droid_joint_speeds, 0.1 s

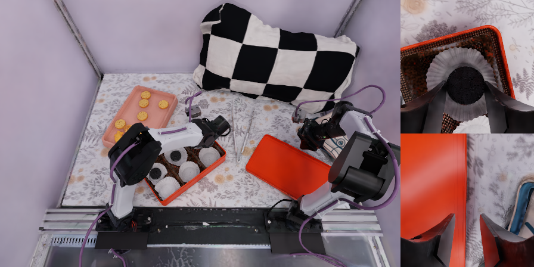R joints -27 95 64 -54 -30 -82, 291 -388 73, 28 42 -86, 84 -54 2, 34. L joints -50 116 79 -37 -40 -68, 335 43 41, 64 26 -72, 39 -92 1, 45. Camera -123 11 857, 51 2 -86, 1 -100 -2

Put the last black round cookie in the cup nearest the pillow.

[0.00, 0.00, 0.00, 0.00, 0.00, 0.00, 0.62, 0.01, 0.00, 0.00, 0.00, 0.00, 0.01, 0.57]
